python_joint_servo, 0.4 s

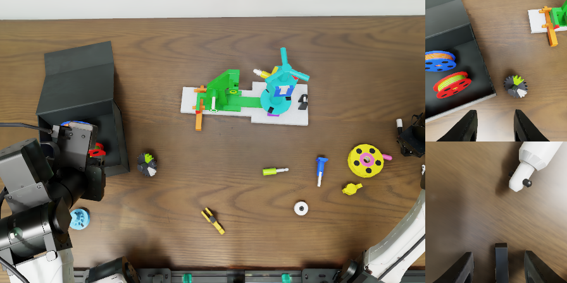R joints -29 128 90 -55 8 114, 335 -466 14, -12 -10 -99, -61 80 -1, 38. L joints 19 50 58 -61 19 24, 234 277 260, 65 -10 -75, -16 -99 -1, 27. Camera 42 40 915, 33 2 -94, 0 -100 -2
right.servo_j([-0.503, 2.235, 1.563, -0.956, 0.137, 1.995])
right.gripper.move(0.038)
left.servo_j([0.337, 0.880, 1.020, -1.060, 0.336, 0.420])
left.gripper.move(0.027)

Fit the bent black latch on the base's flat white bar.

right.servo_j([-0.506, 2.236, 1.559, -0.953, 0.129, 1.989])
right.gripper.move(0.000)
left.servo_j([0.335, 0.879, 1.028, -1.070, 0.333, 0.416])
